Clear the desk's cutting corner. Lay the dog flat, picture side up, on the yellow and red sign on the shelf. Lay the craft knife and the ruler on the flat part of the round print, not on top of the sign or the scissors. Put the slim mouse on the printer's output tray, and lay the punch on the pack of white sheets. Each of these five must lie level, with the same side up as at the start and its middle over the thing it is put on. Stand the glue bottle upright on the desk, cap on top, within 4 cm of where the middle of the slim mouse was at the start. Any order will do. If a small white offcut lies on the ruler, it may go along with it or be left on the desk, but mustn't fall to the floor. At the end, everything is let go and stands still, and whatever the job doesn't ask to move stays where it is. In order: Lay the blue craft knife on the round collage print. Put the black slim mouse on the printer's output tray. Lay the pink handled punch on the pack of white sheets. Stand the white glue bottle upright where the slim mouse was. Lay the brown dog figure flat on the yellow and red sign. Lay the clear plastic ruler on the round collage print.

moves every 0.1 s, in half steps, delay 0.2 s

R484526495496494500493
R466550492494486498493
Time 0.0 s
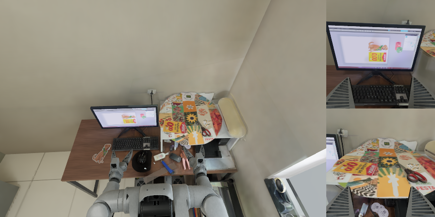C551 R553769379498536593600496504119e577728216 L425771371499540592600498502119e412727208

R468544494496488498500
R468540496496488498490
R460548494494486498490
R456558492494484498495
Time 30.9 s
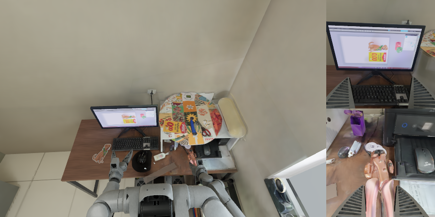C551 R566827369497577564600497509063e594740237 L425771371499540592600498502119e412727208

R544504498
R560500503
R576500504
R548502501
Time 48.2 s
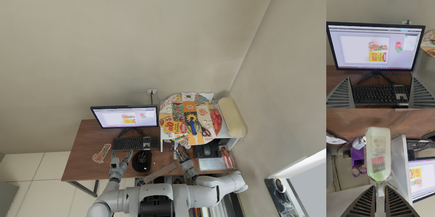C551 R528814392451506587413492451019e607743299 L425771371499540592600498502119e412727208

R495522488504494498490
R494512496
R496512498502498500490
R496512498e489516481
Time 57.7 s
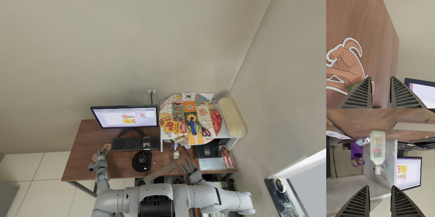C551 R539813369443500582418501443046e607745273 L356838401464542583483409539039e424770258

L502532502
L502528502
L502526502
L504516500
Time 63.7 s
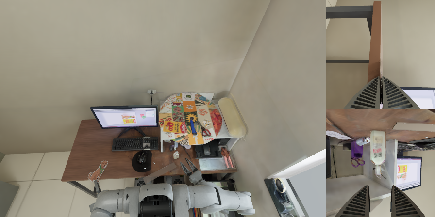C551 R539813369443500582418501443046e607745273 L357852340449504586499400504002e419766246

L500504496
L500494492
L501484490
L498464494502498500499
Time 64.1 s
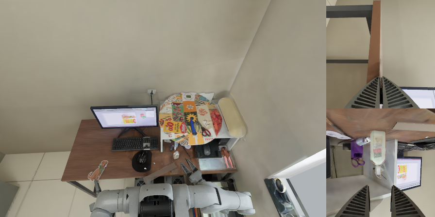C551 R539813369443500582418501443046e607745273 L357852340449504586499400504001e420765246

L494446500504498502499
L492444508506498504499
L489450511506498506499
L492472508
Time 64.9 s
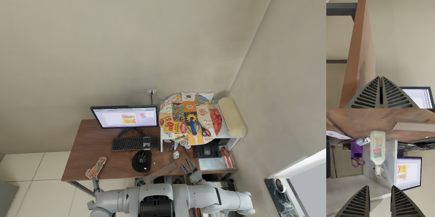C551 R539813369443500582418501443046e607745273 L356840342449500586501400501001e424762237

L496498498
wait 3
L521484513500506500499
L545468526500510500499
L545474522498510500499
L545476522498510500499
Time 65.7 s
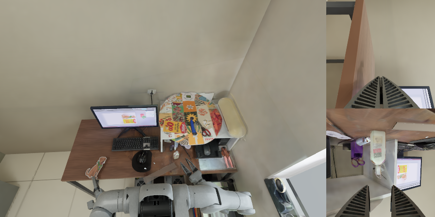C551 R539813369443500582418501443046e607745273 L359836345451500587501400500001e425761235

L553470527498512500499
L560464531498512500499
L541476520498508500499
L541476520498510500499
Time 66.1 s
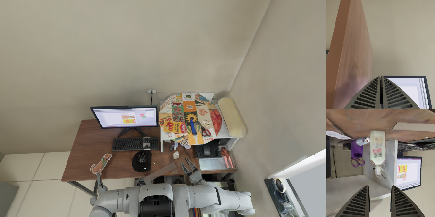C551 R539813369443500582418501443046e607745273 L369830351458501591501400501001e428758230

L553472527498512502499
L560464531498514502499
L541476520498508500499
L555466529498512500499
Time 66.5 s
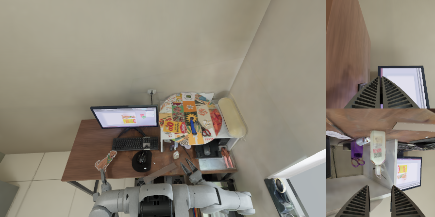C551 R539813369443500582418501443046e607745273 L377825355463501593502400502001e430755226

L580454544496518500499e493478476
L593442551498520500499e491476476
L590440549498520502499
L576448542498518502499
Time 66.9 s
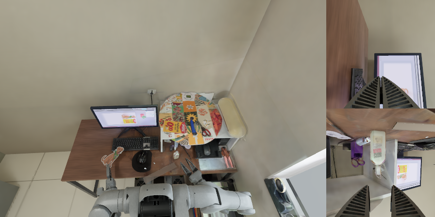C551 R539813369443500582418501443046e607745273 L390817363472503596501400504001e431752222

L562458535498514502499
L560464531498514500499
L543474522498510500499
L560466531498514500499
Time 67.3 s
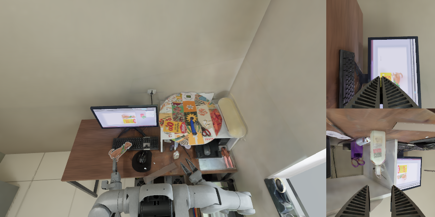C551 R539813369443500582418501443046e607745273 L405807371483504599502400505001e430749219

L586452545498520500499
L584448544498520502499
L570456538498516502499
L564462533498514500499
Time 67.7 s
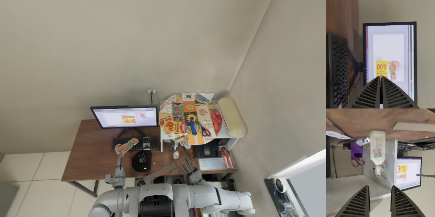C551 R539813369443500582418501443046e607745273 L418799379493506600503400506001e430749219

L547474522500510500499
L560462531500514500499
L584448546498520500499
L584444548500520502499
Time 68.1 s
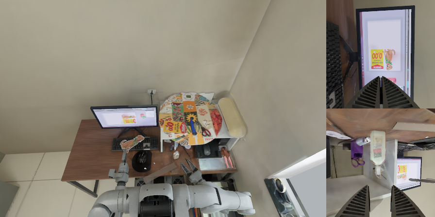C551 R539813369443500582418501443046e607745273 L428793384501508600503400508001e429750220

L572454540500516502499
L566460536500516502499
L547470526500512500499
L549474527500512500499
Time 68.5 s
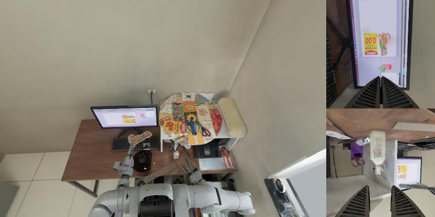C551 R539813369443500582418501443046e607745273 L441785391511509599504400509001e427752223

L562472531498514500499
L570466536500518500499
L549474527502514500499
L551480527500514502499
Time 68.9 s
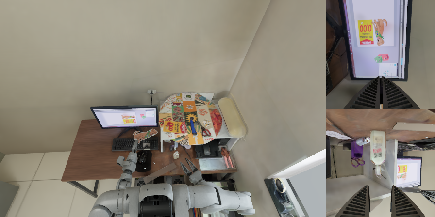C551 R539813369443500582418501443046e607745273 L450780397519511598505401510001e426756228

L564482531498516502499
L572474538500520500499
L551480527500514500499
L553488527500514502499
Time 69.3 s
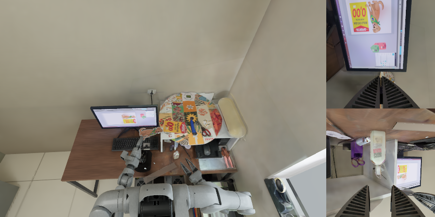C551 R539813369443500582418501443046e607745273 L461777402528512595506401511001e424761235

L564492531498518500499
L572490536498522500499
L551490525500516502499
L553494525500516502499
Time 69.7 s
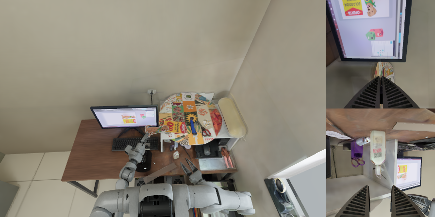C551 R539813369443500582418501443046e607745273 L471775408538513592507401511001e422765244

L565500529498520500499
L572498536498524502499
L551498527500516502499
L551496527500516502499e499512558
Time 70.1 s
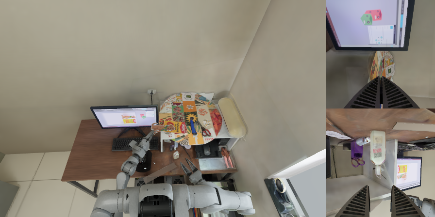C551 R539813369443500582418501443046e607745273 L482774414548515586508401512001e420769255

L565502529498520502499
L572498536498522500499
L545496524500514500499
L545500524500516502499
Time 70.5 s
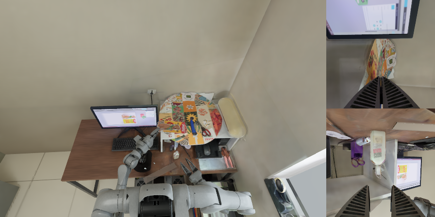C551 R539813369443500582418501443046e607745273 L493775419558516580510401513001e419771268

L561508527498520502499
L543502520500514502499
L521514511502508502499
L518534505500506502499
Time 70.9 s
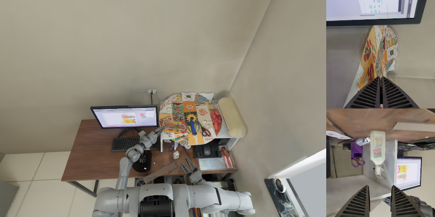C551 R539813369443500582418501443046e607745273 L503775424566517573511401513001e418771280

L514528503500504502515
L508510500500502500515
L504504498500502500513
L504502498
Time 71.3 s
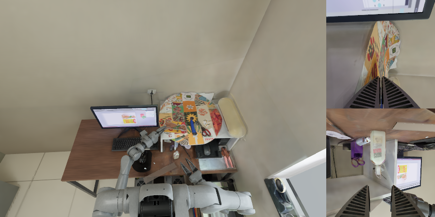C551 R539813369443500582418501443046e607745273 L505779426568517571512401513008e418771283

L504500498
L504500496
hold
L502496500496500506500
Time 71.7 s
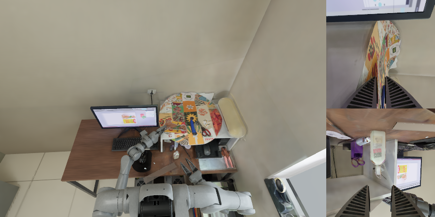C551 R539813369443500582418501443046e607745273 L505779425568517571512401513015e418771284

L504490502491500510500
L504486504487500511500
L502486506487500511500
L502486506489500509500
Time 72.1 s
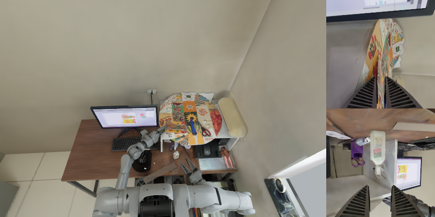C551 R539813369443500582418501443046e607745273 L506780425568524569517403517015e418771286

L502488506489498509500
L502490506489498511511
L502488506487500511511
L496488500487500509514
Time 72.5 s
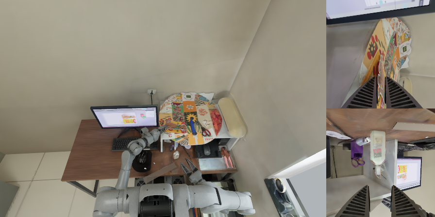C551 R539813369443500582418501443046e607745273 L506779425565536567525407526018e420771291

L490486493492498508509
L485490485496498504505e464490506
L481494481e448488495
L471502484
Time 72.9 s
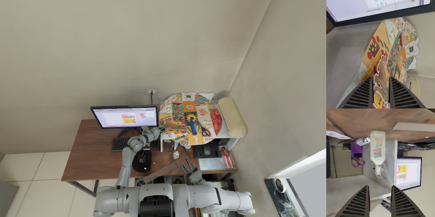C551 R539813369443500582418501443046e607745273 L505778424563545564531411532033e420770296

L483502487
L489502489e466490494
L489502489e458486498
L484504491
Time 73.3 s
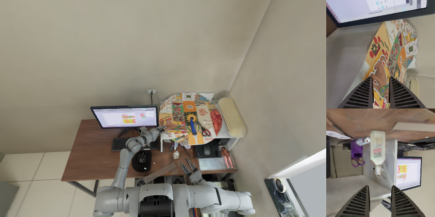C551 R539813369443500582418501443046e607745273 L503777421563545564531411532033e414768294

L488502491
L490502491e470486498
L490500491e462482500
L486502493
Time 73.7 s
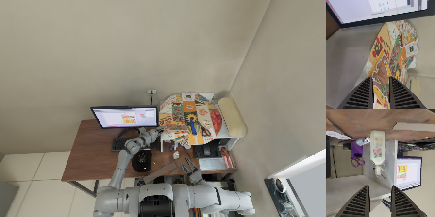C551 R539813369443500582418501443046e607745273 L501777419563545564531411533033e407766293

L492498498
hold
Le492496502
Le492496502
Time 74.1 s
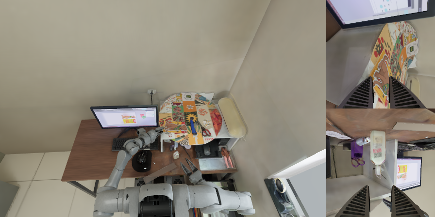C551 R539813369443500582418501443046e607745273 L499778418562545564531411533033e404764293

hold
hold
hold
L487490483
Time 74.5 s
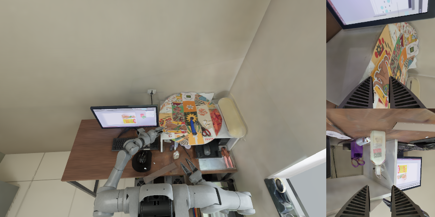C551 R539813369443500582418501443046e607745273 L499778418562545564531411533033e402764293

L472482464
L461502448e446476451
L461524438e437468437
L455534438
L472526458
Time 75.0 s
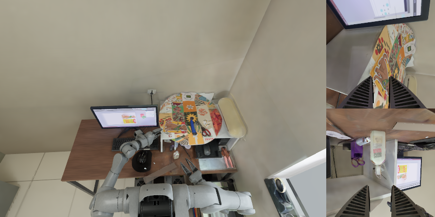C551 R539813369443500582418501443046e607745273 L494775411563544564530410532033e397762287

L490538457
L494548454502502500500e475478447
L493564444e475476439
L492550458
